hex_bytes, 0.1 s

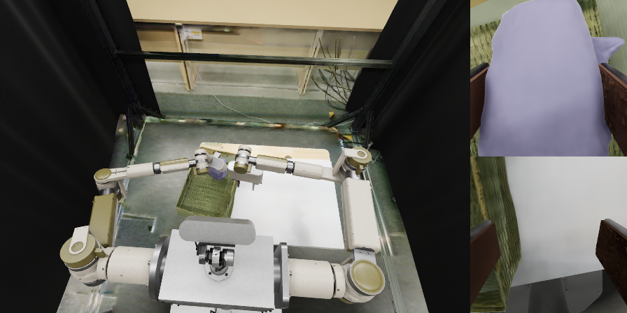R 53 1102 527, 5 100 -1, 97 -6 -24, 65. L -92 1156 664, 17 93 32, 89 0 -46, 64. Camera 1304, 0 85 53, 100 0 0

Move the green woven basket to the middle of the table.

80573983E8008008003EE8C375F7767FC802810B76
